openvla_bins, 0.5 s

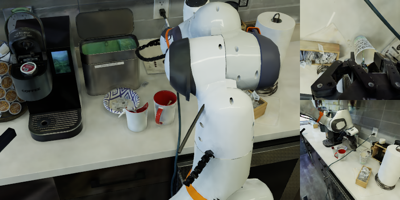R 189 -131 1319, 15 49 86, -72 -55 43, 48. Camera 974, 0 -75 -66

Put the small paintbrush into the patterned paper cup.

105 156 101 132 101 123 115
